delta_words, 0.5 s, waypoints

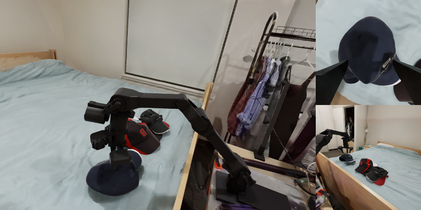R -109 442 453, -9 100 -1, -38 -2 92, 86. Camera 592, 5 42 91, 99 -11 0

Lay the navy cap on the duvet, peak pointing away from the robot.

R left 12 down 24 near 20 tipnear 1 ccw 1 close 1
